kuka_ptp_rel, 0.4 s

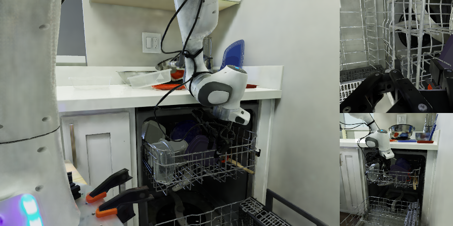R joints 11 52 6 -101 37 160 -3, 628 213 -229, 9 32 -94, 25 91 33, 47. Camera 2 -328 93, 59 78 -20, 80 -60 0

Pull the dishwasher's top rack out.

PTP_REL {A1 0.26, A2 1.11, A3 0.01, A4 1.01, A5 -0.03, A6 0.18, A7 0.15}
GRIP(47.8)
